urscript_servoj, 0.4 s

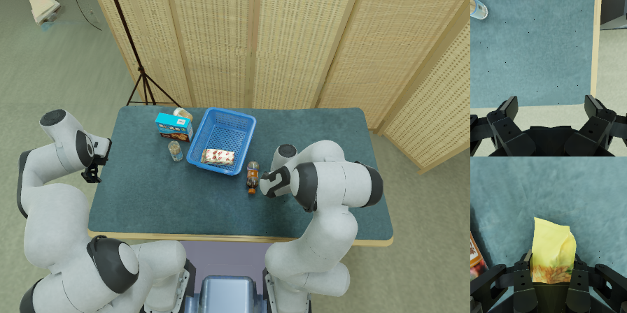R joints -17 15 17 -152 -19 165 -11, 415 -213 29, 0 0 -100, -26 -96 0, 40. L joints 11 -29 22 -143 12 115 72, 325 484 318, 0 0 -100, -100 1 0, 85. Camera -120 -33 1264, 48 2 -88, 4 -100 0
servoj([-0.2907, 0.2650, 0.3054, -2.6459, -0.3229, 2.8853, -0.1932]) # right
rq_move(134) # right
servoj([0.1941, -0.5047, 0.3809, -2.4911, 0.2035, 2.0128, 1.2487]) # left
rq_move(0) # left

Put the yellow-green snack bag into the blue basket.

servoj([-0.3723, 0.1069, 0.4294, -2.6734, -0.1250, 2.7669, -0.3401]) # right
rq_move(133) # right
